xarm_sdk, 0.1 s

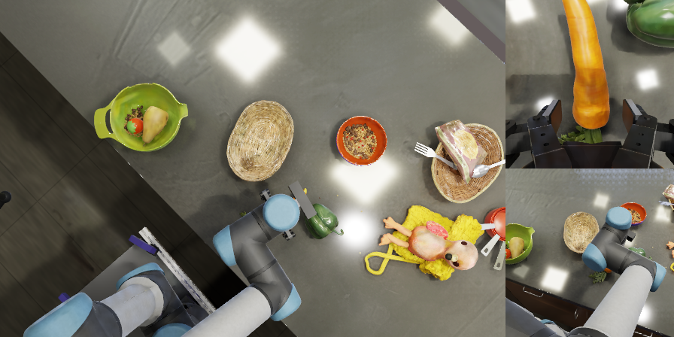R 398 40 57, 0 0 -100, -28 -96 0, 56. Camera 333 63 1367, 9 8 -99, 69 -72 0
arm.set_servo_cartesian([398.0, 40.0, 56.6, 180.0, -0.2, -16.4])
arm.set_gripper_position(561)

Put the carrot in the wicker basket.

arm.set_servo_cartesian([398.0, 41.1, 47.9, 179.9, -0.1, -16.5])
arm.set_gripper_position(562)
